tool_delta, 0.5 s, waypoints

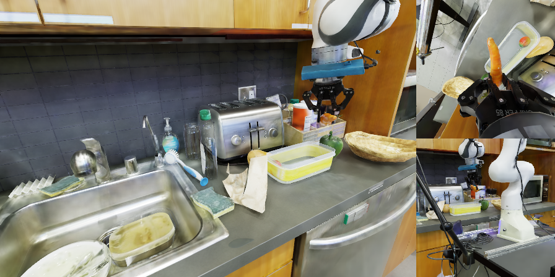R 370 180 611, 13 99 4, -83 9 54, 33. Camera 366, -2 35 94, 100 6 0

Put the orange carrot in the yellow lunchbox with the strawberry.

R536550512497505550467
